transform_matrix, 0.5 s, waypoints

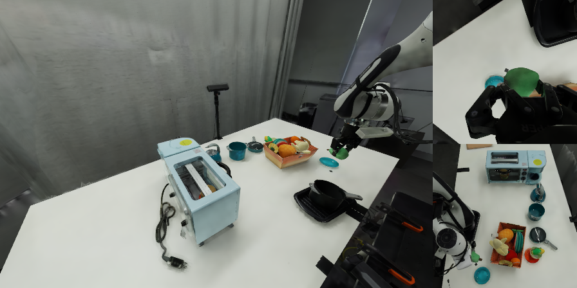R 421 -316 137, 1 2 -100, 48 88 2, 59. Camera 284 561 587, 70 -50 -51, -59 -81 -2
matrix: -0.875 0.484 0.009 0.421 0.484 0.875 0.018 -0.316 0.001 0.020 -1.000 0.137; gripper: 0.059

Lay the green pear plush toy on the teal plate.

matrix: -0.942 0.337 0.001 0.454 0.337 0.942 0.001 -0.400 0.000 0.002 -1.000 0.085; gripper: 0.019
